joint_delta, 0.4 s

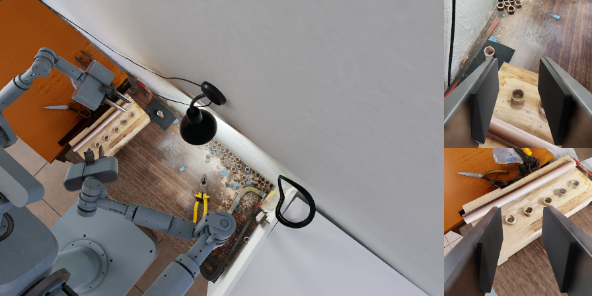R joints 21 89 1 -115 32 74 61, 303 104 231, 36 60 -72, 81 -58 -7, 33. L joints -148 -80 110 -113 -48 86 34, 497 174 167, 18 -70 -69, -94 -33 9, 32. Camera 395 -368 1382, 17 12 -98, 64 -77 2

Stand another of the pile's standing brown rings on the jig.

R513498501493510502506501
